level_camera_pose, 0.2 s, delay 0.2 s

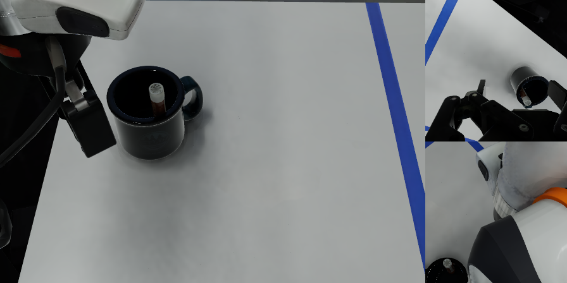R -129 390 322, 0 99 16, -52 -14 85, 88. Camera 618, 0 80 59, 100 0 0
R468598330500599516448486585088

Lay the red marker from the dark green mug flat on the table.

R473602342519587545416491554088
